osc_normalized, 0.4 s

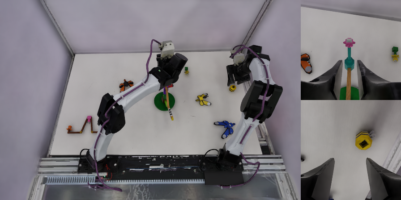R 427 -431 93, 32 11 -94, 19 -98 -5, 55. L 461 -28 235, 92 17 -36, 18 -98 0, 24. Camera -150 17 968, 48 2 -88, -1 -100 -3

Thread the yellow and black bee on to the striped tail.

[0.020, -0.038, -0.060, -0.017, 0.024, -0.032, -0.30, 0.001, 0.000, -0.001, 0.000, 0.000, 0.000, 0.48]
